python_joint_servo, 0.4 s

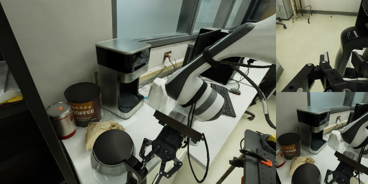R joints 25 29 -9 -126 97 116 31, 492 338 105, 3 91 -41, 100 -4 -1, 45. Camera 430 520 523, 46 -70 -55, -80 -59 8
arm.servo_j([0.430, 0.505, -0.159, -2.203, 1.686, 2.018, 0.542])
arm.gripper.move(0.045)

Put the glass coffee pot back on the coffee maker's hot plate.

arm.servo_j([0.452, 0.528, -0.144, -2.186, 1.732, 2.063, 0.531])
